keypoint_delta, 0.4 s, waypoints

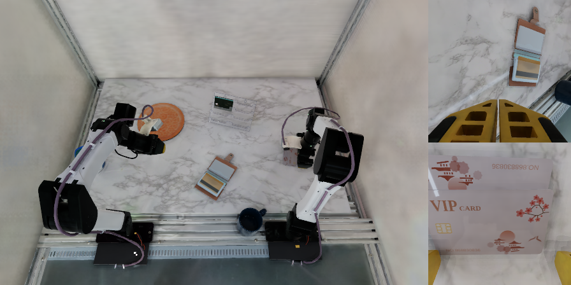R 378 939 491, 1 100 1, 14 -1 99, 91. L -181 791 430, 62 77 13, 76 -56 -33, 0. Camera 954, 1 86 51, 100 -1 0

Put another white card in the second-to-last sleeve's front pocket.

R498496494498498490499503499 L500500500500500500500500500
